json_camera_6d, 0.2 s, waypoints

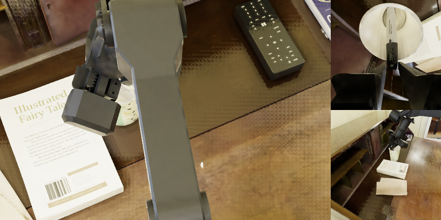R -102 -57 753, -45 12 89, -25 93 -25, 20. Camera 791, 0 -42 -91
{"arm": {"position": [-0.102, -0.057, 0.753], "rotation": [0.857, 0.337, 0.389, -0.254, 0.935, -0.250], "gripper": 0.020}}

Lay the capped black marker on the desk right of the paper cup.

{"arm": {"position": [-0.107, -0.056, 0.732], "rotation": [0.878, 0.241, 0.413, -0.173, 0.965, -0.196], "gripper": 0.014}}
